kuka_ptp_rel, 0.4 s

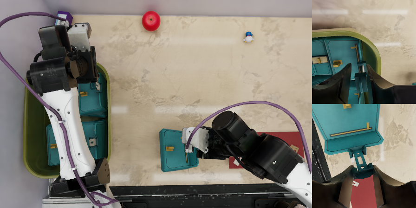R joints 46 109 106 -67 -17 -33, 261 14 192, 0 45 -90, 99 -11 -6, 35. L joints 11 134 147 -81 11 7, 483 373 200, 39 -11 -91, 0 -99 12, 22. Camera 307 199 870, 12 -4 -99, -1 -100 4

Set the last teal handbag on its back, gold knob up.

R: PTP_REL {A1 6.67, A2 3.06, A3 3.57, A4 -3.88, A5 5.67, A6 0.29}
R: GRIP(0.0)
